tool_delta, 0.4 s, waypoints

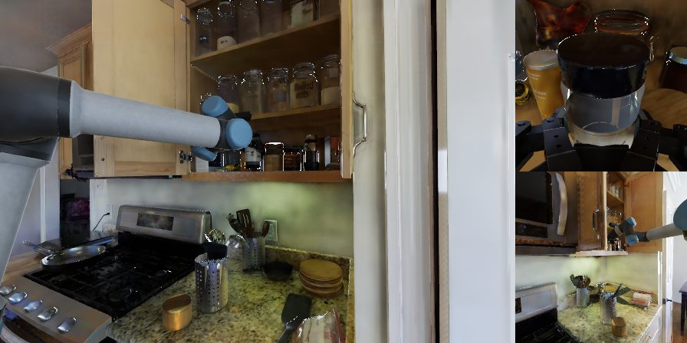R -23 -87 882, 39 39 83, 91 -1 -42, 55. Camera 518, 0 0 100, 100 1 0

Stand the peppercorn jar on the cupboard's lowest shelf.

R513485524495503503460
